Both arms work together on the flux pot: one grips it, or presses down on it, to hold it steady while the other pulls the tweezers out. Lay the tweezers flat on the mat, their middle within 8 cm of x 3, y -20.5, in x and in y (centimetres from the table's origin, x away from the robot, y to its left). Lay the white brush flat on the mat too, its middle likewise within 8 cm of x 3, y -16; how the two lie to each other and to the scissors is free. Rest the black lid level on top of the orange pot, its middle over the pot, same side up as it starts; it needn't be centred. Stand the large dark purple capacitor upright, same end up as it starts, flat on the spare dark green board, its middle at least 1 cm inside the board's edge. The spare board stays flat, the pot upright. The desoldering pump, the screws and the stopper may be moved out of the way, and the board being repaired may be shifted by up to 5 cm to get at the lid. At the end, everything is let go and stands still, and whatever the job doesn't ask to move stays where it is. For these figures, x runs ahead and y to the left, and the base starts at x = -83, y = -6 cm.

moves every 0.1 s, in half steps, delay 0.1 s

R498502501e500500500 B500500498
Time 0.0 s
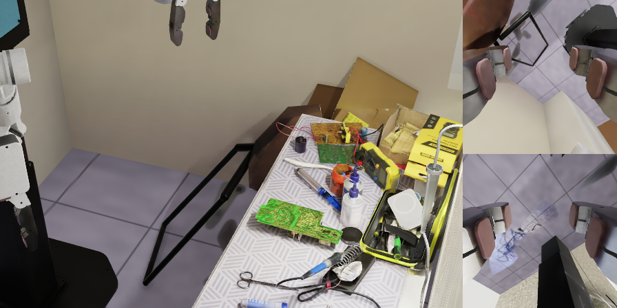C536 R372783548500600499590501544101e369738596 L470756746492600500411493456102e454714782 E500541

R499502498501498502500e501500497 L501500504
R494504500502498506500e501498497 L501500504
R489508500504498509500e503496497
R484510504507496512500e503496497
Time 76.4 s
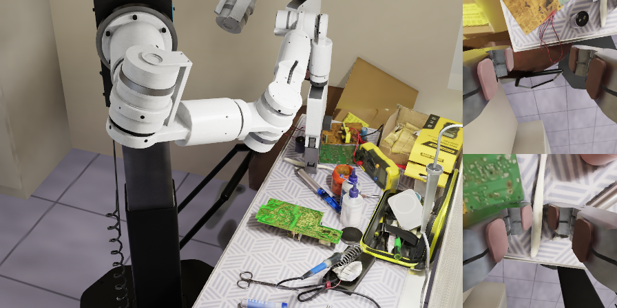C536 R555823675501600500474500403035e523721600 L548786727500600500446500416101e508733771 E500541

R500504500500500500493
R500504498500500500492
R500504500500500500495
R500504500500500500496
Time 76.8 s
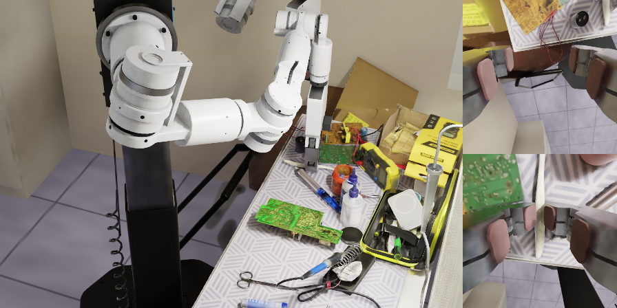C536 R555823675501600500474500403019e523721600 L548786727500600500446500416101e508733771 E500541

hold
hold
hold
hold
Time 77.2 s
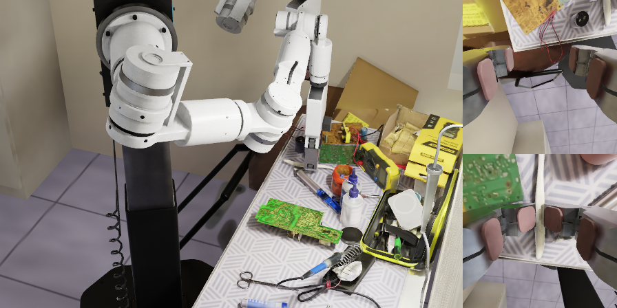C536 R555824675501600500474500403013e523721600 L548786727500600500446500416101e508733771 E500541

hold
R500494500
R500486500
R500454500
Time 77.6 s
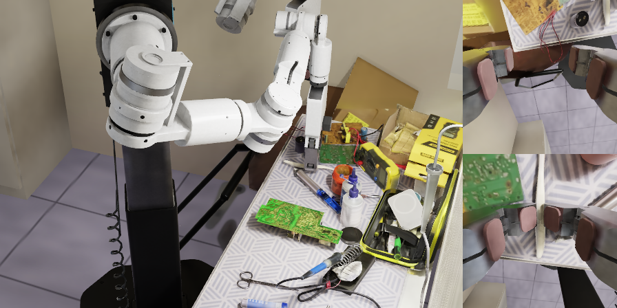C536 R555823675501600500474500403014e524721599 L548786727500600500446500416101e508733771 E500541

R502424500504500499500
R504402502508500497500
R504392499510500497500e517494476
R502436502508500499500
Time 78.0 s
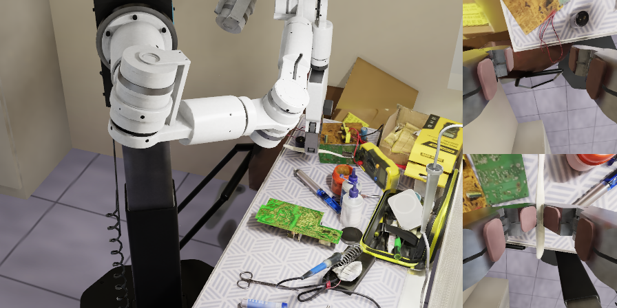C536 R555807675501600504474504403014e527717597 L547786728500600500446500416101e508733771 E500541

R498486504
hold
hold
hold
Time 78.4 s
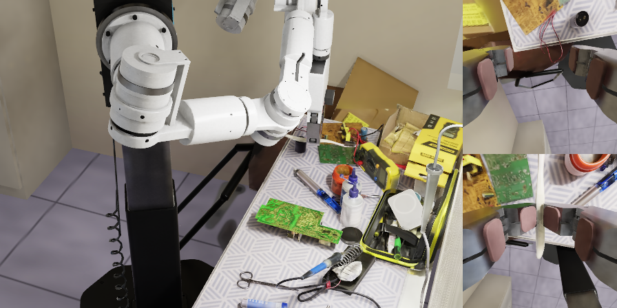C536 R555801675502600506475507403014e528717595 L548786727500600500446500416101e508733771 E500541

R497494492498504500500
R494490481498508500500
R489478460496518501500
R483466443496526501500
R480460423496528501500
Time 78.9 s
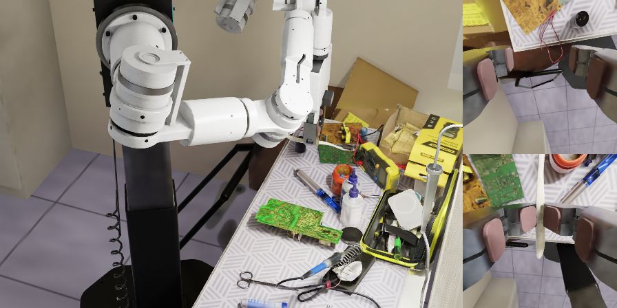C536 R554797669502600504464504407014e529719592 L548786728500600500446500416101e508733771 E500541

R476458404496528503500e505532462
R479466398496518503500e502542454
R477474398499508504500
R480482391500500502500
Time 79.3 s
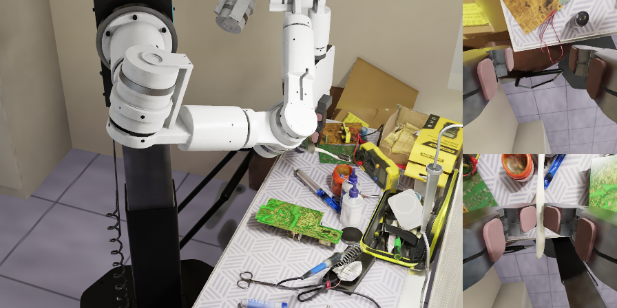C536 R549789648500600500449500414014e531725583 L547786728500600500446500416101e508733771 E500541

R483488385502494500500
R491496386502494500500
R497502387500492502500e486548434
R501514383500492502500e479552433
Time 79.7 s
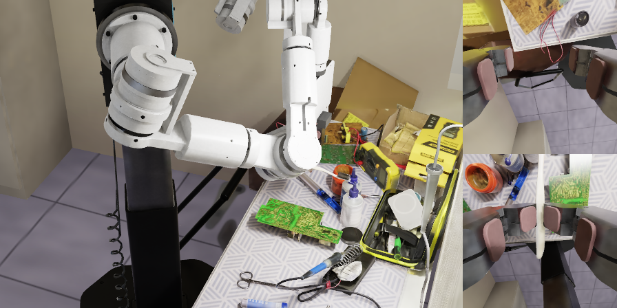C536 R545787624499600500453500412014e531733566 L547786728500600500446500416101e508733771 E500541

R502524389502494502500
R494536388502494502500
R482542389500492502500
R467548401500492502500
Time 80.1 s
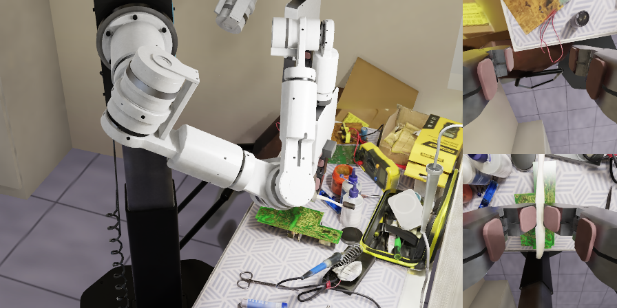C536 R545792600498600501458500409014e525744552 L547786728500600500446500416101e508733771 E500541

R458552406502494502500
R456558434
R456562466502498500500e364618678
R439570500e374582635
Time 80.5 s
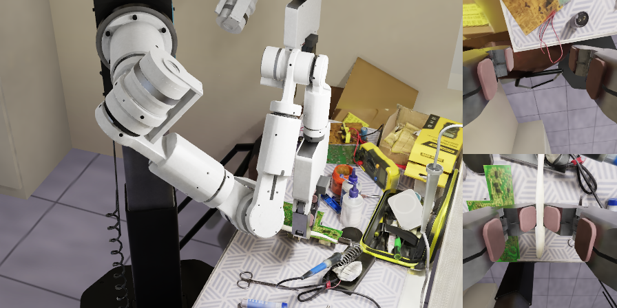C536 R539802581499600500462499407014e509760551 L548786727500600500446500416101e508733771 E500541

R438576508e390558573
R458562513e425534521
R473550509e446524493
R483536504e468516482
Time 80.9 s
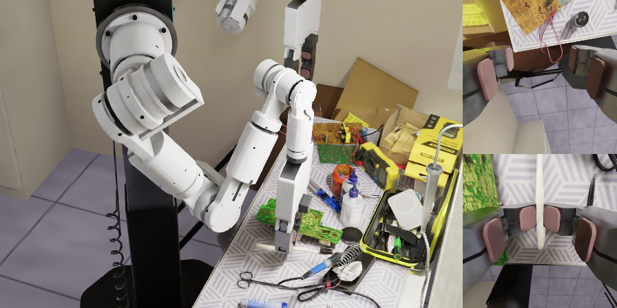C536 R530816582497600502462500407014e488772568 L548786727500600500446500416101e508733771 E500541

R488526502e483510478
R494522501e489508476
R496520499e493506475
R498508498498500502512
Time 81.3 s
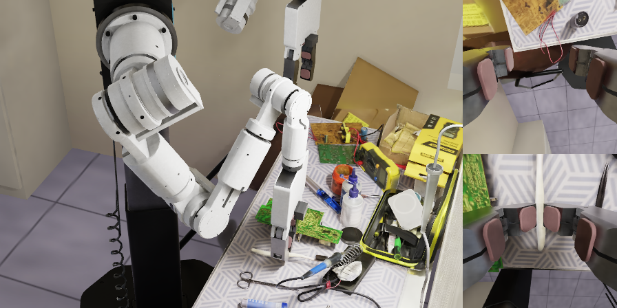C536 R528821583497600502462501407014e483774566 L548786727500600500446500416101e508733771 E500541

R498498498498500502512
R500496500500500500508
R500496500500500500505
R504484499
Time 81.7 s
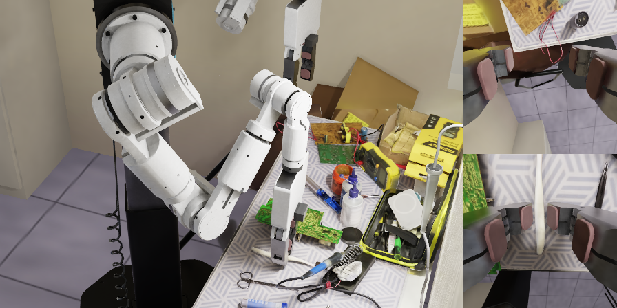C536 R528822583497600501462500407028e483774565 L548786727500600500446500416101e508733771 E500541

R506474499e521490511
R519456496
R529442492
R542434499
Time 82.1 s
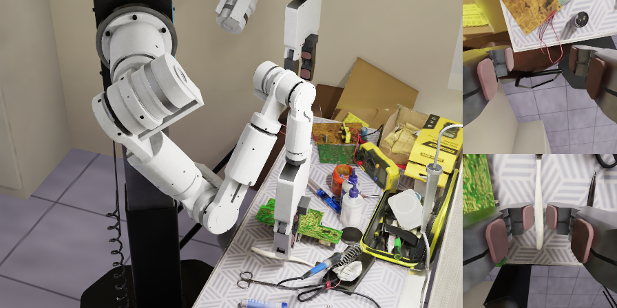C536 R530815582496600501463499407029e490771568 L548786727500600500446500416101e508733771 E500541

R550432506
R563434528501496496500
R574434552501494494500e574442521
R577432562499494496500e576434520
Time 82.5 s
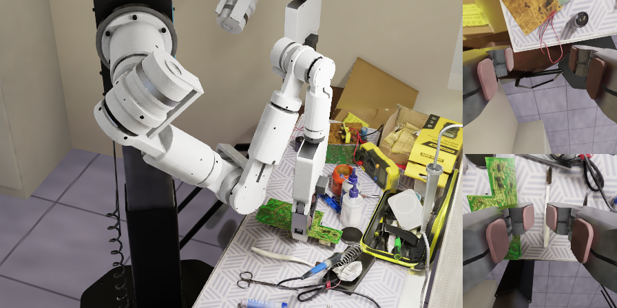C536 R541801585497600501464500407029e505761574 L548786727500600500446500416101e508733771 E500541

R577436560499494496500
R576446568499492496500
R573454578501490494500
R568464587501486494500e550436502
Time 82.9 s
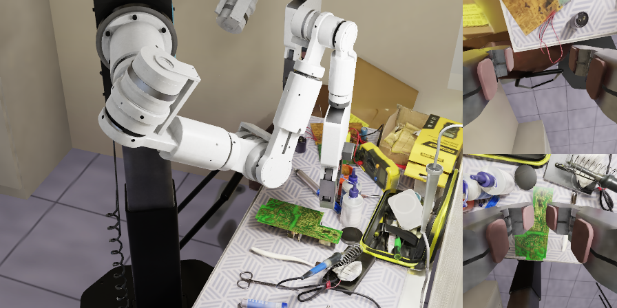C536 R558789600501600500469500405030e518747579 L548786727500600500446500416101e508733771 E500541

R565472591501484496500e549434494
R566482581499486496500
R564488585501486496500
R559498578502486498500
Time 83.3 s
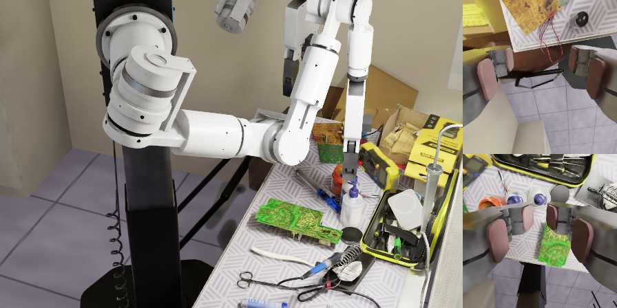C536 R572784619504600501480502402030e527734581 L548786727500600500446500416101e508733771 E500541

R555506572502486500500e528440506
R552514563500486500500e526442503
R553516555500486498500
R537526539500490500500
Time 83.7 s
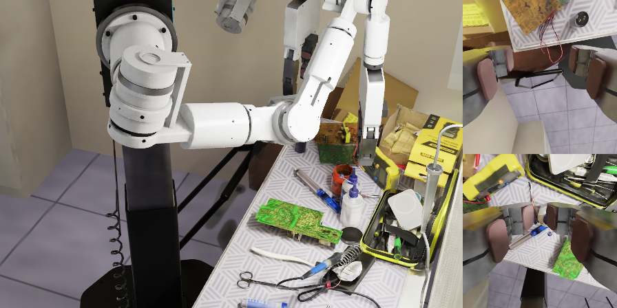C536 R584786635504600503491503400030e531723585 L548786727500600500446500416101e508733771 E500541

R512536534499490504500
R504540519499490506500
R503544508499492506500
R502538502498494504500
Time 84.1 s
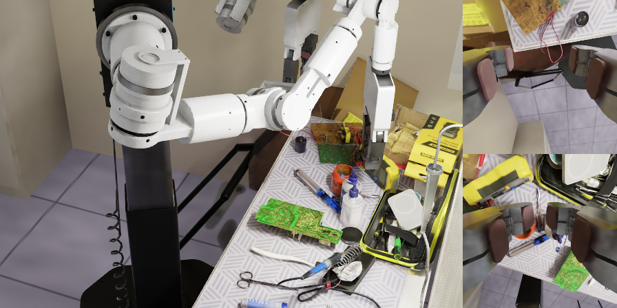C536 R588793640502600503499503400030e528722594 L548786727500600500446500416101e508733771 E500541

R502530500e508496485
R500516500e508496483
R503506494
hold
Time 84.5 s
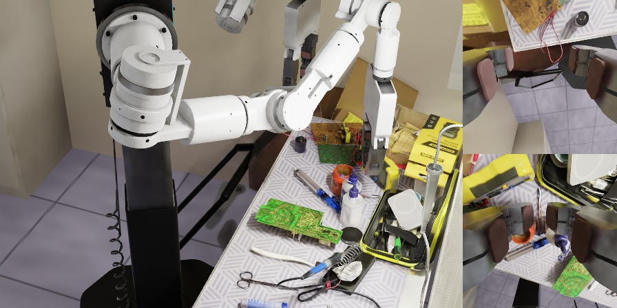C536 R589798640501600502501502400030e529721592 L548786728500600500446500416101e508733771 E500541

hold
hold
hold
hold
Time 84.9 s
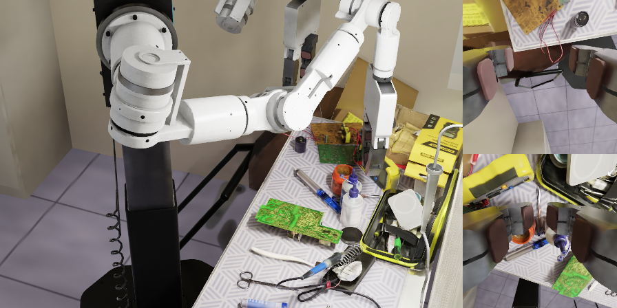C536 R589798640501600502501502400031e529721592 L548786728500600500446500416101e508733771 E500541

hold
hold
hold
hold
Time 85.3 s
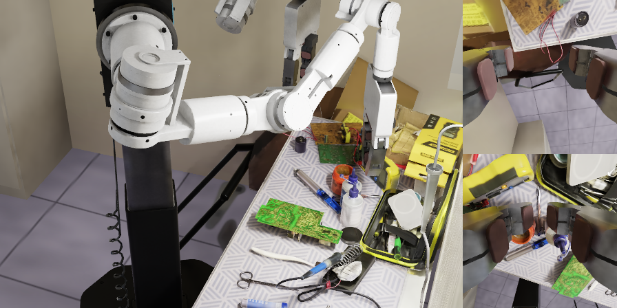C536 R589798640501600502501502400031e529721592 L548786728500600500446500416101e508733771 E500541

hold
hold
hold
hold
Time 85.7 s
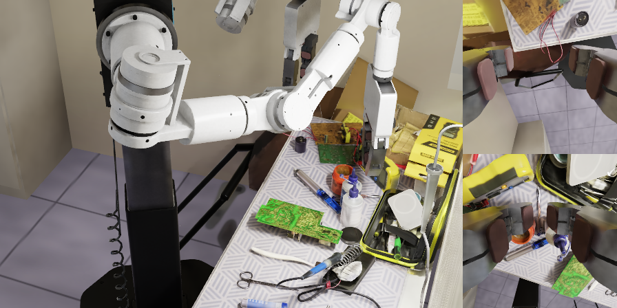C536 R589798640501600502501502400031e529721592 L548786728500600500446500416101e508733771 E500541

hold
hold
hold
hold
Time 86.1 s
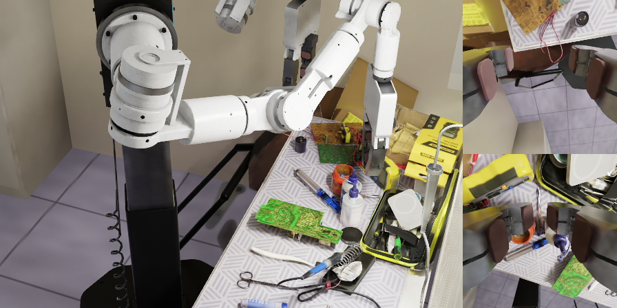C536 R589798640501600502501502400031e529721592 L548786728500600500446500416101e508733771 E500541

hold
hold
hold
hold
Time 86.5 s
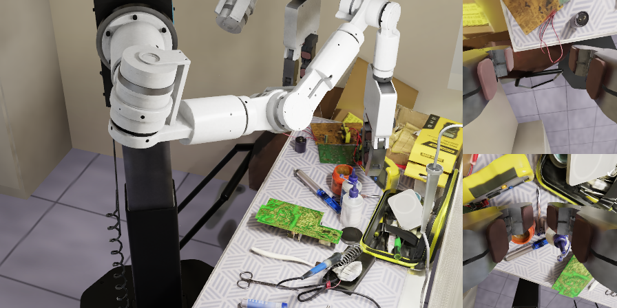C536 R589798640501600502501502400030e529721592 L548786728500600500446500416101e508733771 E500541

hold
hold
hold
hold
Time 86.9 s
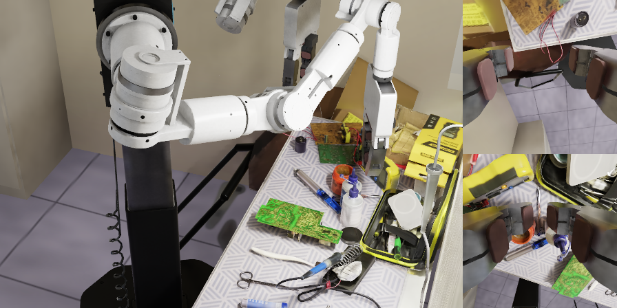C536 R589798640501600502501502400030e529721592 L548786728500600500446500416101e508733771 E500541

hold
hold
hold
hold
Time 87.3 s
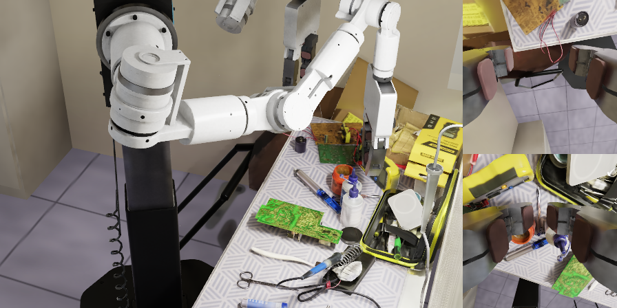C536 R589798640501600502501502400029e529721592 L548786728500600500446500416101e508733771 E500541

hold
hold
hold
hold
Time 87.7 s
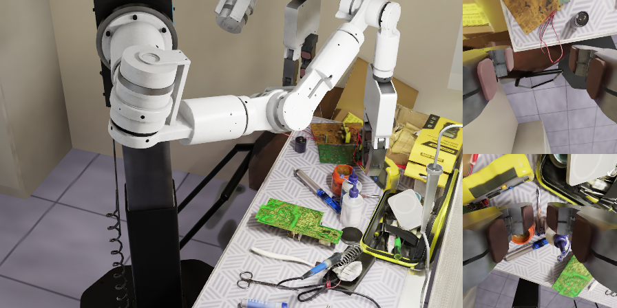C536 R589798640501600502501502400029e529721592 L548786728500600500446500416101e508733771 E500541

hold
hold
hold
hold
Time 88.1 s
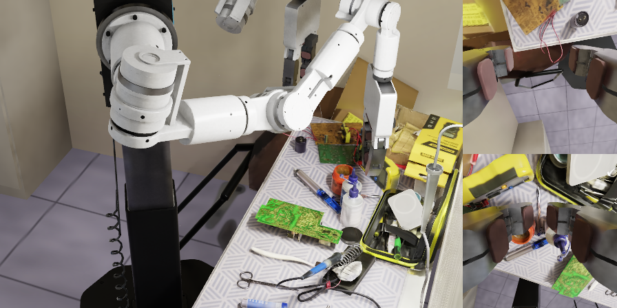C536 R589798640501600502501502400029e529721592 L548786728500600500446500416101e508733771 E500541

hold
hold
hold
hold
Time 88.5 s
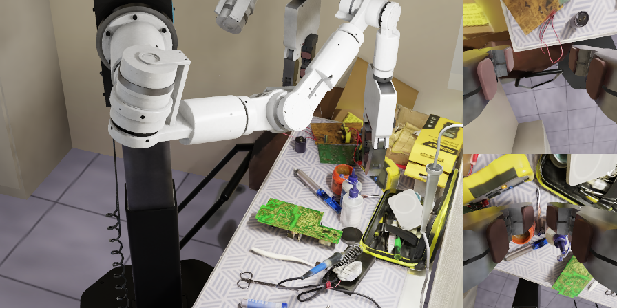C536 R589798640501600502501502400029e529721592 L548786728500600500446500416101e508733771 E500541

hold
hold
hold
hold
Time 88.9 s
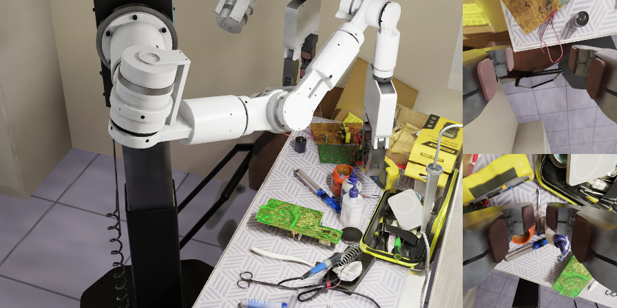C536 R589798640501600502501502400029e529721592 L548786728500600500446500416101e508733771 E500541

hold
hold
hold
hold
